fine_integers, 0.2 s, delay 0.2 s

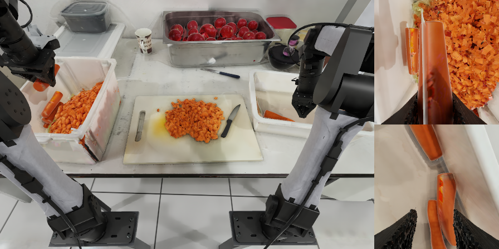R 341 -410 87, -22 -27 -94, -82 57 3, 44. L 330 384 221, 14 10 -98, -3 -99 -11, 30. Camera -82 -2 562, 61 -1 -79, -1 -100 1
34063,-41043,8733,13061,-24880,1930,4379,32992,38363,22064,-30303,505,-2156,3036

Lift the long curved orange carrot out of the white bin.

31921,-41070,8973,12612,-24010,1246,4446,33620,40522,18430,-30119,577,-1106,0
